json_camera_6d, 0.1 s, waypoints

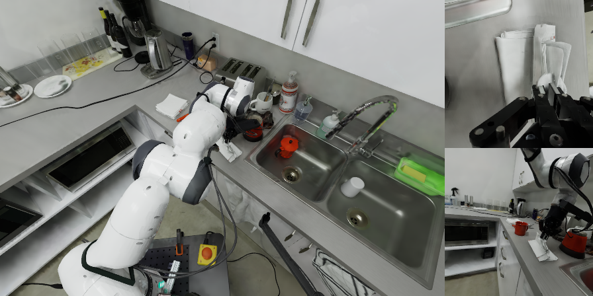R 27 -29 1018, -20 74 64, -79 27 -56, 10. Camera 862, 0 -59 -81
{"arm": {"position": [0.027, -0.029, 1.018], "rotation": [0.585, 0.618, -0.526, -0.786, 0.270, -0.556], "gripper": 0.010}}

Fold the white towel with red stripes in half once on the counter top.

{"arm": {"position": [0.025, -0.031, 1.020], "rotation": [0.594, 0.596, -0.540, -0.781, 0.266, -0.565], "gripper": 0.000}}
